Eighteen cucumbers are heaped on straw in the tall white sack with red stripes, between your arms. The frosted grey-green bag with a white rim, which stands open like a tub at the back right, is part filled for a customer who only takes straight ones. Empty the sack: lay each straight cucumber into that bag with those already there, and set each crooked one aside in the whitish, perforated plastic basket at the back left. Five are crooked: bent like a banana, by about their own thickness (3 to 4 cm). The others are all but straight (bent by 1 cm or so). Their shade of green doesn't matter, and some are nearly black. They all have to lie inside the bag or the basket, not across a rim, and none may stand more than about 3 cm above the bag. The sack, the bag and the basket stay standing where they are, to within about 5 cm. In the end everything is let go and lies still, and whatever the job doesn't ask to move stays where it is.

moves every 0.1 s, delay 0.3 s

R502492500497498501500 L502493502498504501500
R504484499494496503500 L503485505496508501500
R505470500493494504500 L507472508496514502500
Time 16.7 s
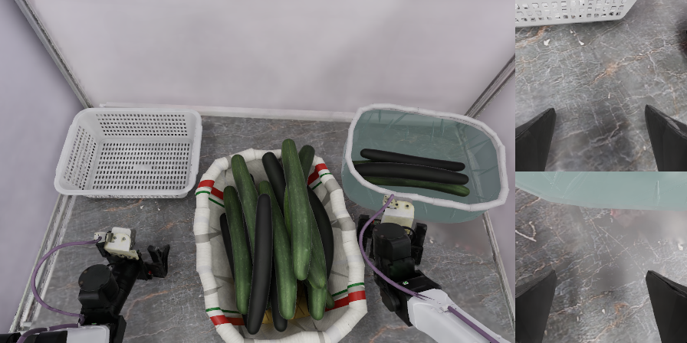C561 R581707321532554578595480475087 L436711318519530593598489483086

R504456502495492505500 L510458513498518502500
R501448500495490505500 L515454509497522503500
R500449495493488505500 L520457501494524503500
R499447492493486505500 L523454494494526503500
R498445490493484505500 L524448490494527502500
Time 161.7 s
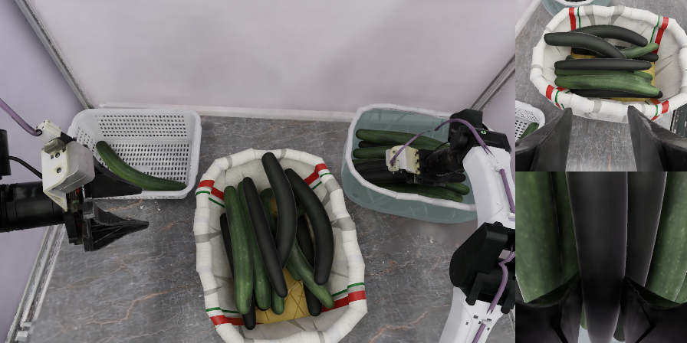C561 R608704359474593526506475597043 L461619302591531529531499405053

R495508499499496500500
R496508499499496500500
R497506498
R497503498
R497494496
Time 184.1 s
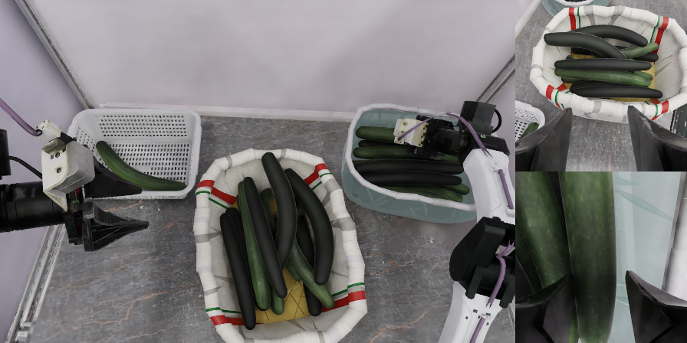C561 R613698387470570565520437575048 L461619302591531529531499405053

R498495491
R499483488
R494467482498508503500
R488451476496516506500
R481436471495523509500
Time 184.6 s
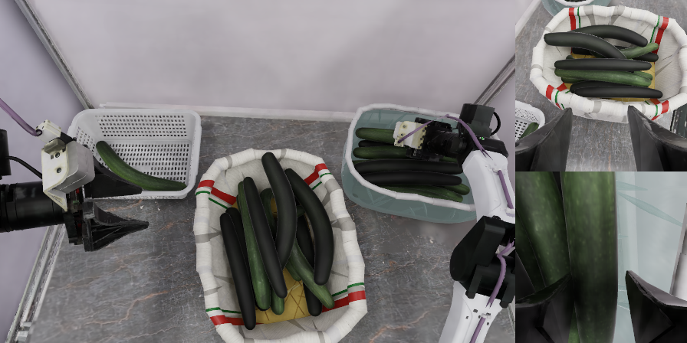C561 R612700387468569565518437575048 L461619302591531529531499405053

R478422473497528508500
R480432481500522505500
R478441477498524506500
R480452472496527507500
R481459466493531509500
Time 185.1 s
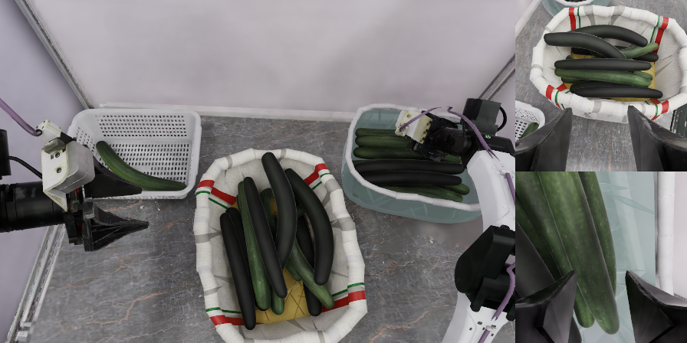C561 R606684381474567569537441572048 L461619302591531529531499405053

R477454464495533509500
R478452465497534509500
R483456466498535509500
R494469473498528506500
R503479480499521503500
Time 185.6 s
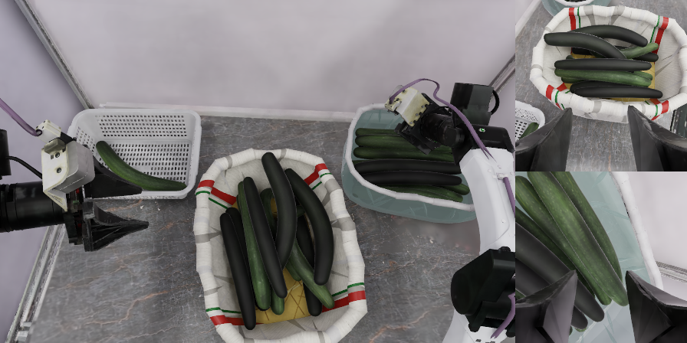C561 R595670375486568572560448561048 L461619302591531529531499405053

R508483486500514501500
R508482488501510499500
R506481489501508499500
R506481490501507498500
R505481491502505498500
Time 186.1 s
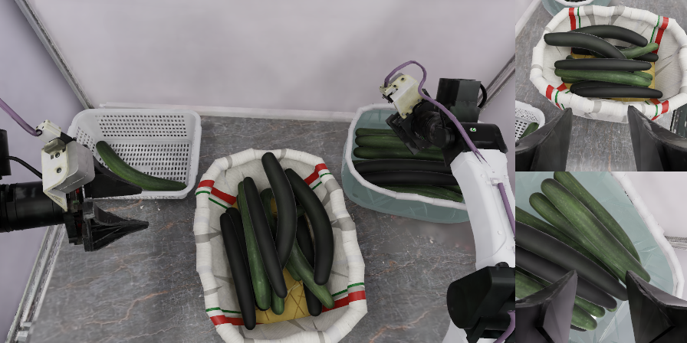C561 R592667371495569572573454550048 L461619302591531529531499405053

R502482495503503498500
R500485498503501499500
R498492501
R498500502
R498506502
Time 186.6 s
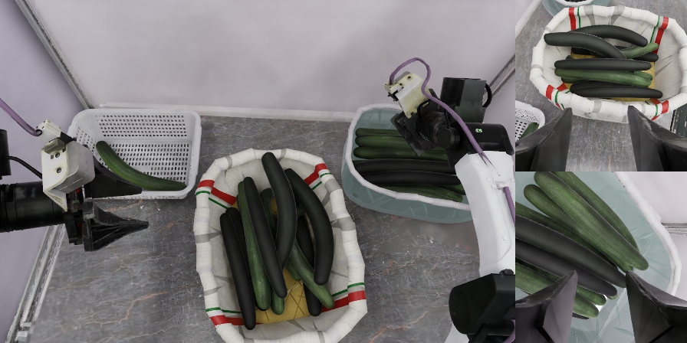C561 R594662368501569573576452544048 L461619302591531529531499405053

R499507502
R499507502
R499507502
R499507502
R499506502
R499506502
R499506501
R500506501
R490505495497501502500
R481503490496502505500
R469501482494504509500
R462499476493505511500
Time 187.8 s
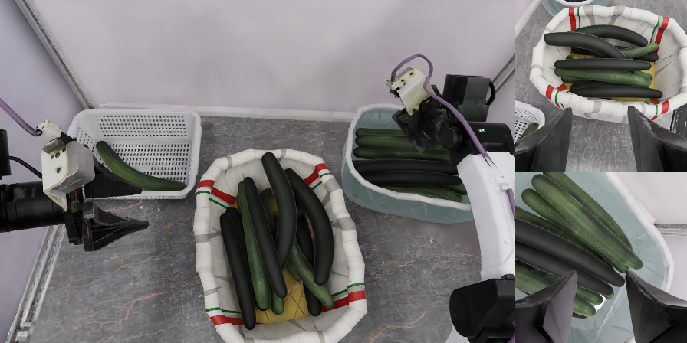C561 R592661368500568573576452544048 L461619302591531529531499405053

R470495477494505510500
R471490475495506511500
R472486472495507511500
R469482470496507512500
R464479468496506513500
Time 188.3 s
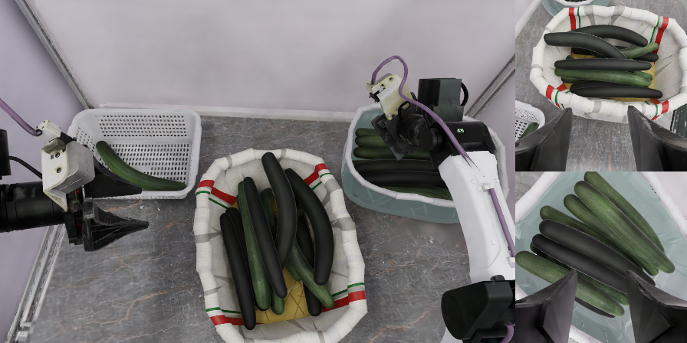C561 R579665363494574566580464548048 L461619302591531529531499405053

R462475466496506513500
R463475465496507513500
R474477472498506511500
R474480471497506511500
R473481471496506512500
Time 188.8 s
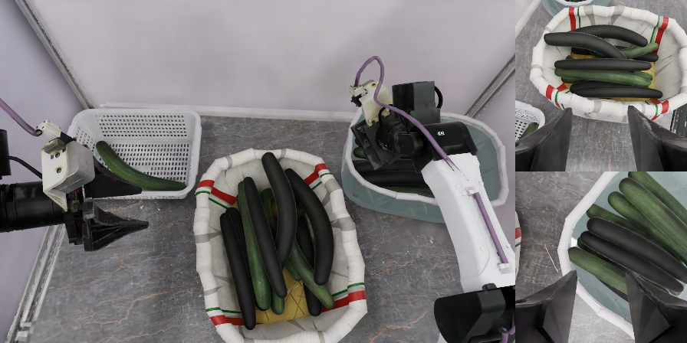C561 R565665355488579560586478546048 L461619302591531529531499405053

R467483467494506513500
R471484471495504511500
R470483471495504511500
R470482470495505512500
R466481467494506513500
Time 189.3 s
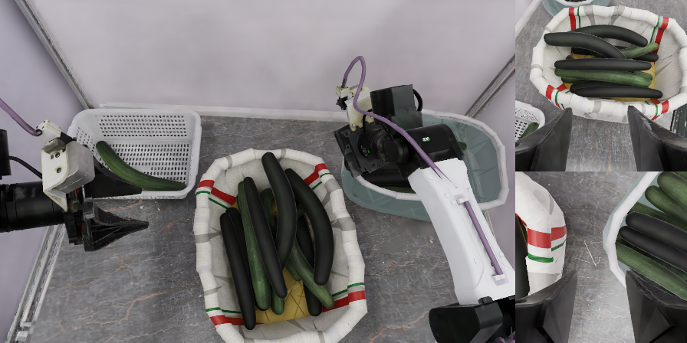C561 R552664347482582554590491543048 L461619302591531529531499405053

R472481472496505511500
R471482471495505511500
R471483471495505512500
R467483468493506512500
R473483472495504511500
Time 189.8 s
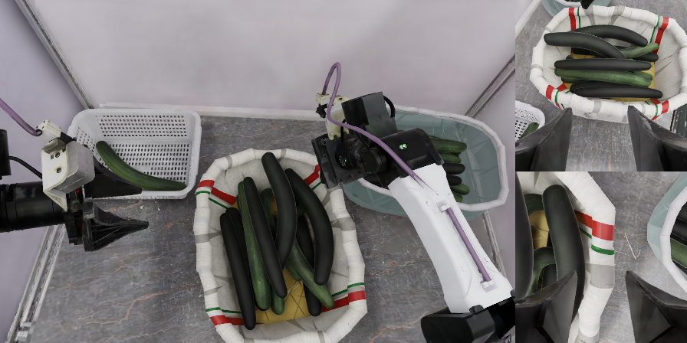C561 R540664339477584548592503540048 L461619302591531529531499405053

R472485471494504510500
R472488471493505510500
R468489469492506510500
R465492468491505510500
R468495470491505509500
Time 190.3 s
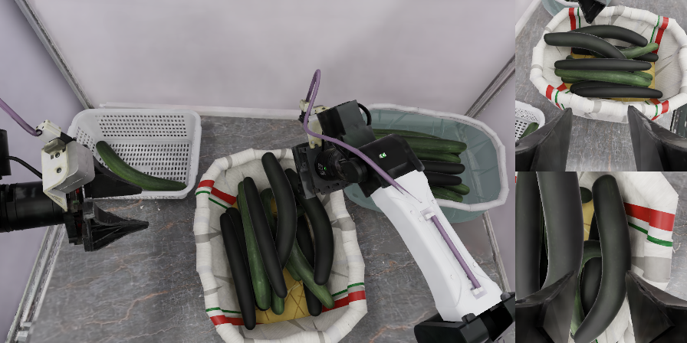C561 R528664332471586543593514535048 L461619302591531529531499405053

R475497476492505508500
R481498481493505506500
R486501485493505505500
R488503487494504503500
R490505489494504503500
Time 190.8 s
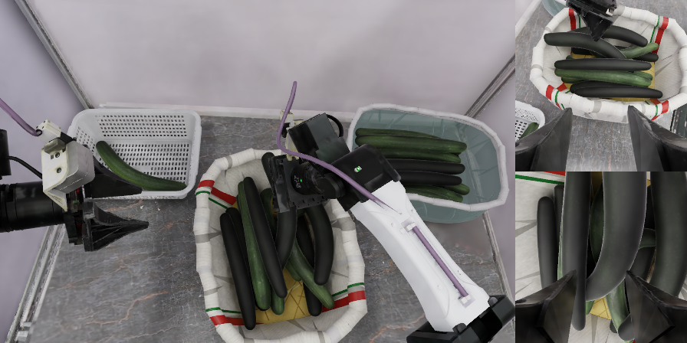C561 R515664323465586537592525530048 L461619302591531529531499405053

R491507490494503502500
R492508491494503501500
R493510492494502501500
R493511492495502501500
R494509493495502501500
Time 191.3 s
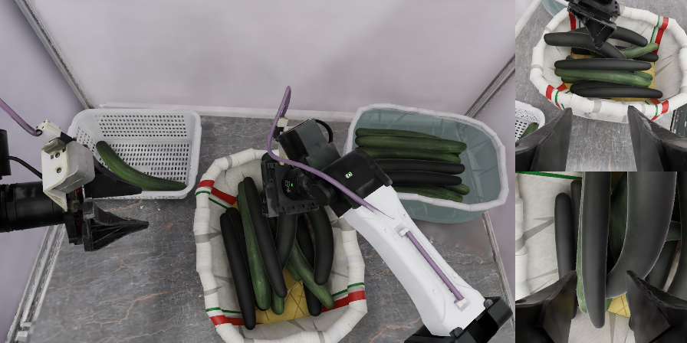C561 R511664320463586535592529525048 L461619302591531529531499405053

R496507494496501500500
R497503496
R498503498
R499502498
R500501498
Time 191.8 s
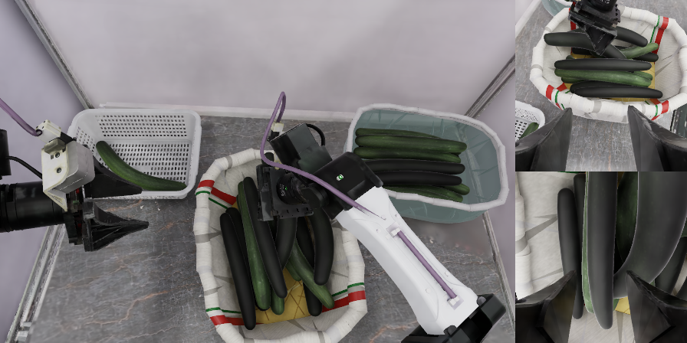C561 R509666319464587532593530523048 L461619302591531529531499405053

R500500498
hold
hold
hold
hold
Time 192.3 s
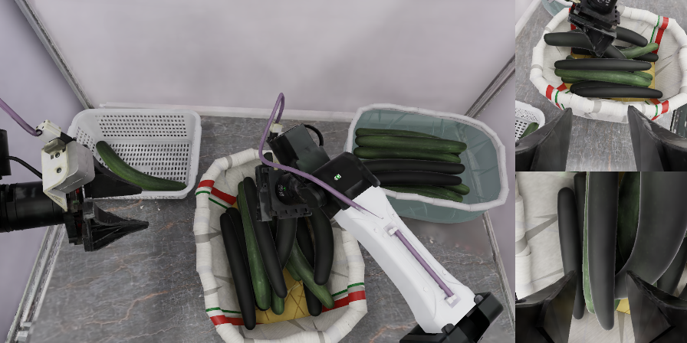C561 R508667318463588531592531523048 L461619302591531529531499405053

R500504493
R499509487501499500500
R498515486499498498500
R496512491500498499500
R493504500502499500500
R494508502501499500500
R494516501499499498500
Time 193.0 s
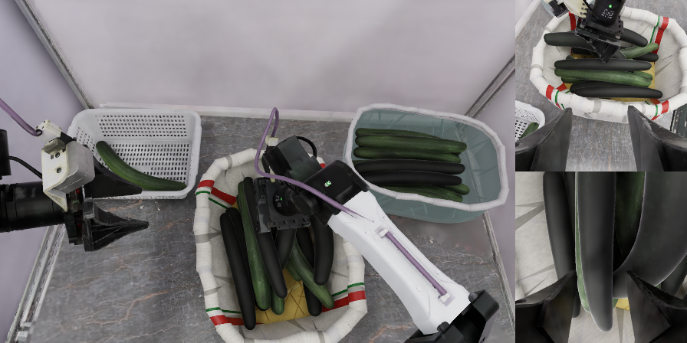C561 R508674314466591525593529523048 L461619302591531529531499405053

R494521500498499497500
R494525500497499496500
R495521501498499497500
R496518501499499497500
R498517501499499497500
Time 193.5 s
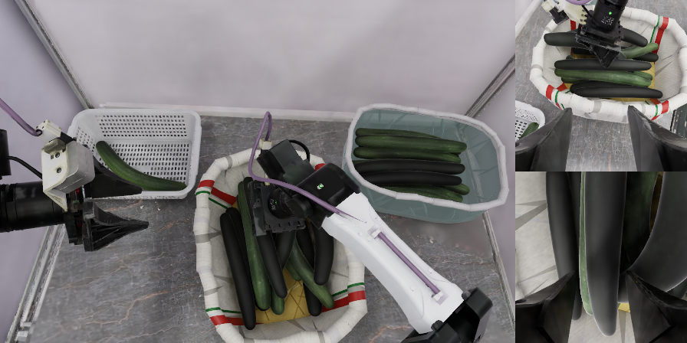C561 R506677313466591523593528524048 L461619302591531529531499405053

R498516501499499497500
R499517501498499496500
R500515501499500497500
R500515501499500496500
R501515501499500496500
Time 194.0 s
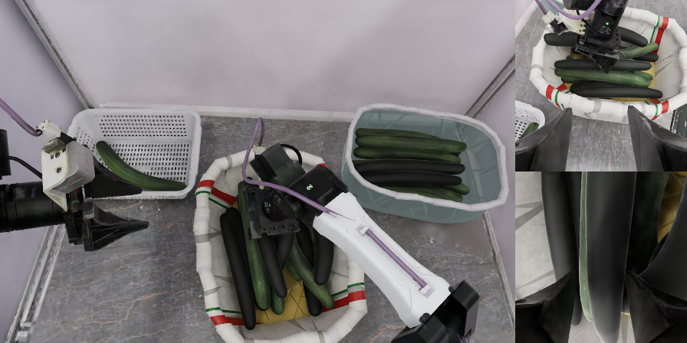C561 R504680313467592521593528524047 L461619302591531529531499405053

R502514501499500496500
R503513501499500496500
R504511502500500496500
R504510502500500496500
R504510502500500496500
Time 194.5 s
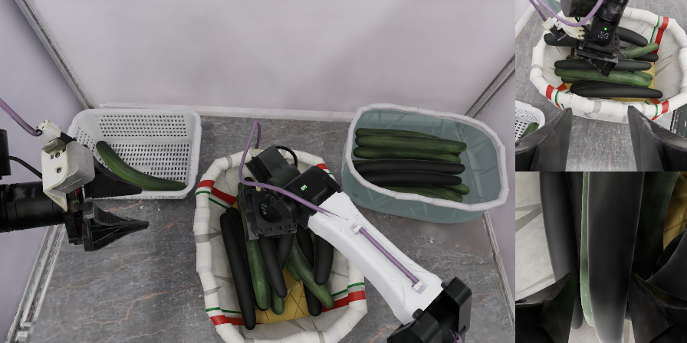C561 R503682313467592519593528524047 L461619302591531529531499405053

R504510502500500496500
R504510501500500496500
R504509501500500497500
R504508501500500497500
R504508501500500497500
R504508501500500497500
R504508501
R504508501
R504508501
R504508501
R504508501
R504508501
R504508501
R504508501499500497469
R504508501499500497469
R502505500499500499477
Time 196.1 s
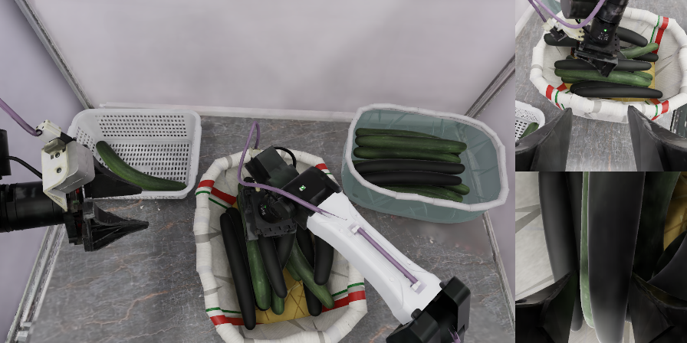C561 R503682313468593520593527524047 L461619302591531529531499405053

R502500499499499500485
R502500499499499500485
R502500499499499500485
R502498499
R502496500500499501490
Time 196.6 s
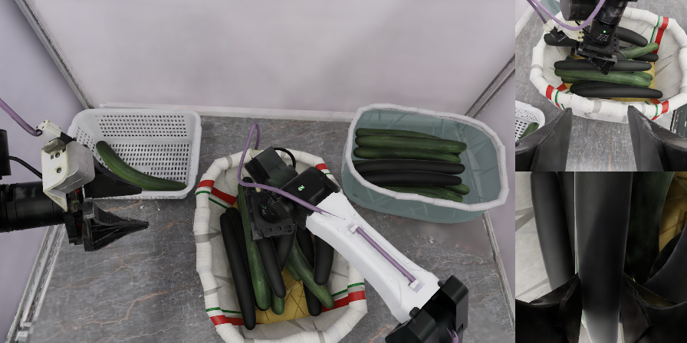C561 R504684313470593520594525523032 L461619302591531529531499405053

R503487500502500502490
R504479500504500504490
R507466501503500504490
R510454503503500503490
R512444503503499503490
R512437506504500505490
R509446504505500507490
R507458499504500506490
R503470496503500506490
R500471497504500507490
R497470500505500508490
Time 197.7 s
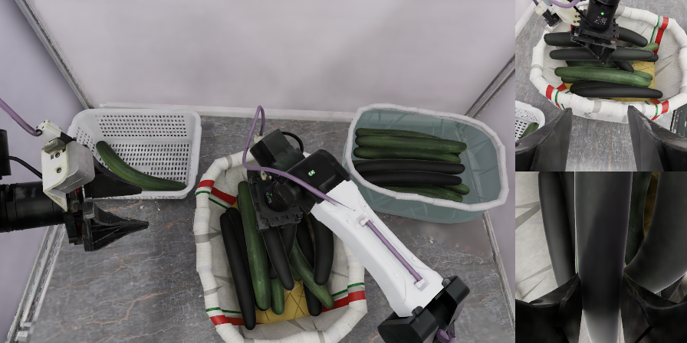C561 R508674315472594519594523524032 L461619302591531529531499405053

R496470501506500508490
R496470501506500508490
R497472502505500507490
R498477500504500506490
R499482499503500505490
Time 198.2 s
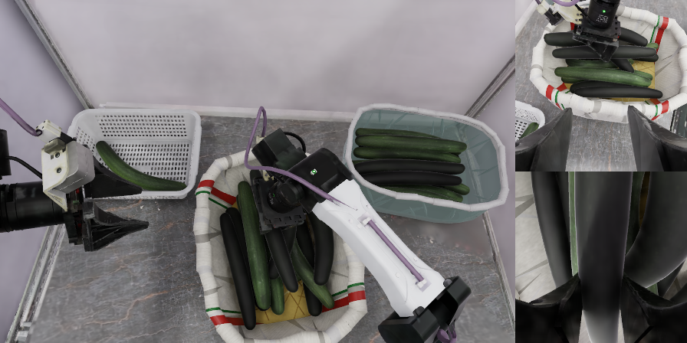C561 R508673315472594520594523524032 L461619302591531529531499405053

R500490498501500503490
R500498498
R499505500
R499508501
R499508501
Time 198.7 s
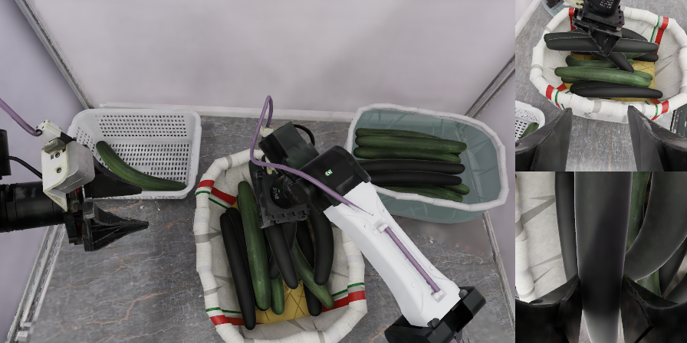C561 R508665314467591524593527525032 L461619302591531529531499405053

R499508501
R499507501
R499507501
R499507501
R499507501
R499507501
R500506501
R500504501
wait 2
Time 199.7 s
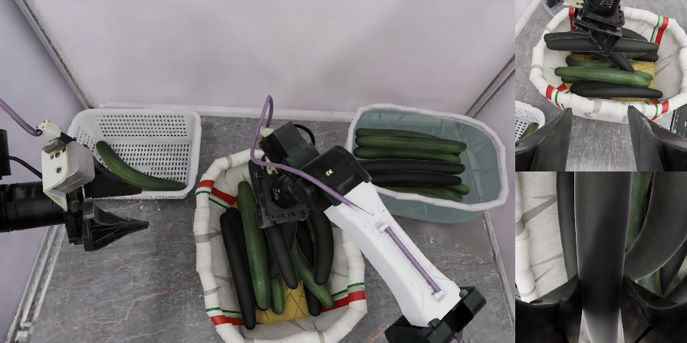C561 R508667314467592523593527525032 L461619302591531529531499405053

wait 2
R510493500502496499490
R519486500504492498490
R532480501506489497490
R541475500507487496490
R536472498507488497490
R539469497508488497490
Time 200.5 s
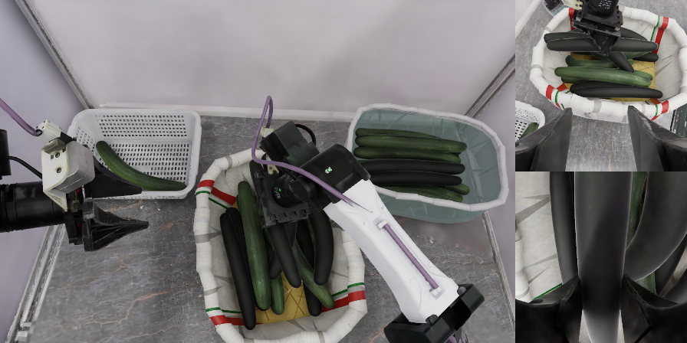C561 R511668316469593522593525528032 L461619302591531529531499405053

R541468496509487496490
R542468497509486496490
R546470502510486495490
R548473504510486495490
R548476506510485494490
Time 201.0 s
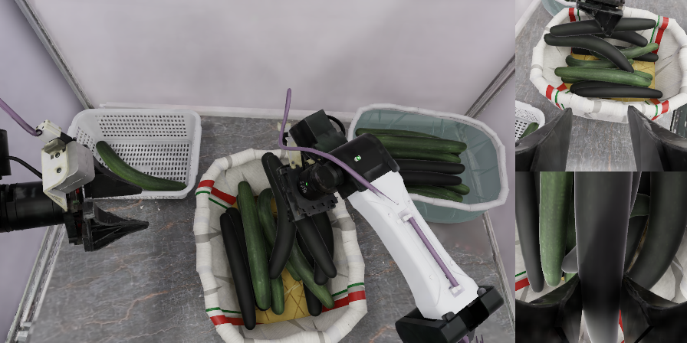C561 R525665318473594522590517539032 L461619302591531529531499405053

R535478502508488496490
R534480503508487495490
R534482505509486495490
R540482509510485494490
R534483507508488495490
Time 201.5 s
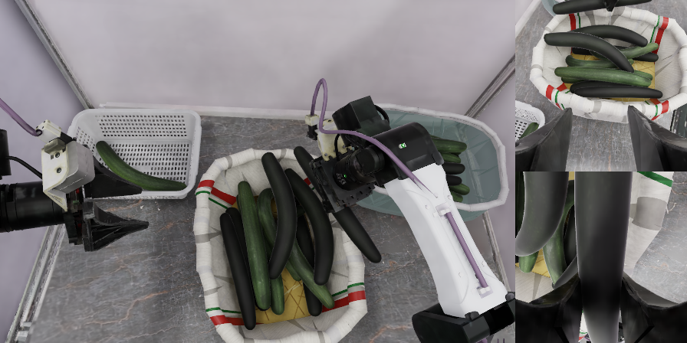C561 R542662322477594524587509549032 L461619302591531529531499405053

R536484508508488495490
R535486509508486494490
R538488513509484493490
R530488510508487495490
R531491513508486495490
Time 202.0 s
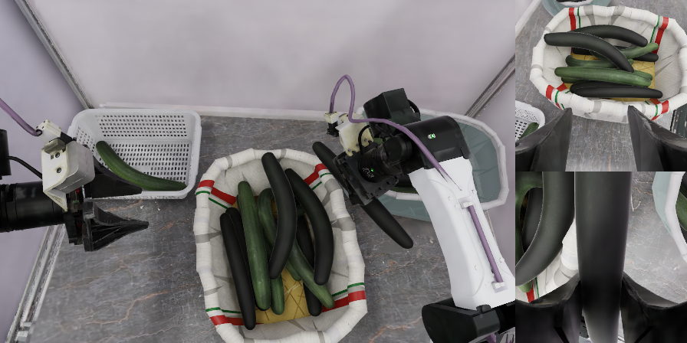C561 R555662327479594526580501560032 L461619302591531529531499405053

R531494516508485494490
R535497521508483494490
R527497519507486495490
R528501522506486495490
R526505524506485495490
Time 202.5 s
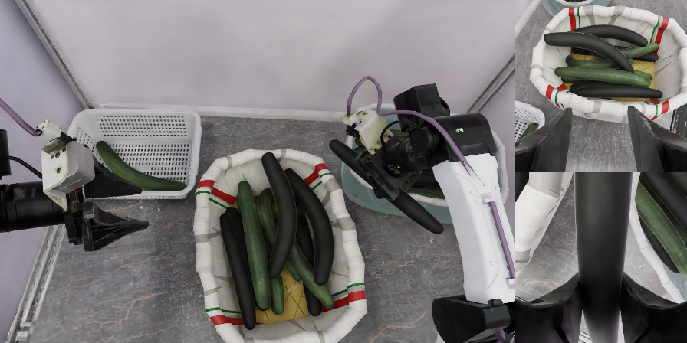C561 R568662332482594528571493570032 L461619302591531529531499405053

R530507527507484495490
R523504522506486497490
R526506522506486497490
R525508523506485497490
R527511526506483497490
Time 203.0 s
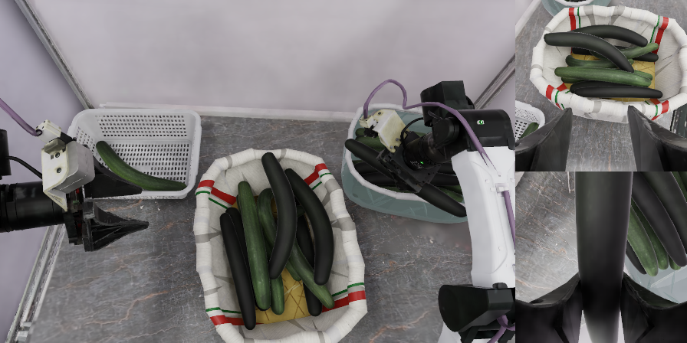C561 R583667339484594529561487578032 L461619302591531529531499405053

R529517527505482497490
R529521526505481497490
R523519522504482498490
R518523519503482500490
R514529515500481501490
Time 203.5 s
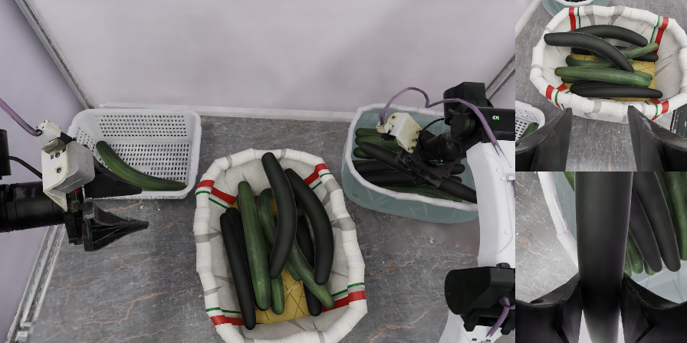C561 R595675346482595527548484586032 L461619302591531529531499405053

R509525513500483501490
R506531507497483502490
R502533504496484504490
R498523502497486504490
R496527497495487505490
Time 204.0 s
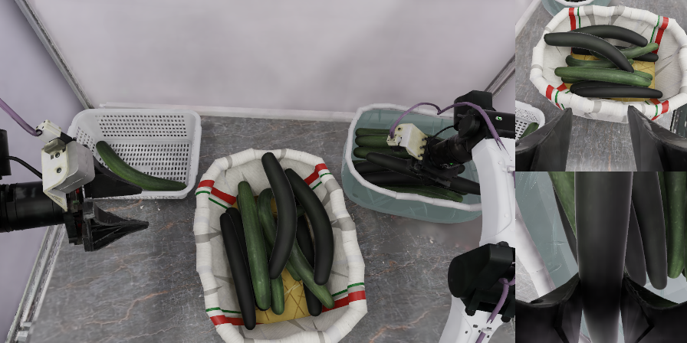C561 R602686349478595521534487593032 L461619302591531529531499405053

R495530493493487506490
R494529492494490505490
R494528493495493504490
R494521493497496503490
R494512497499497503490
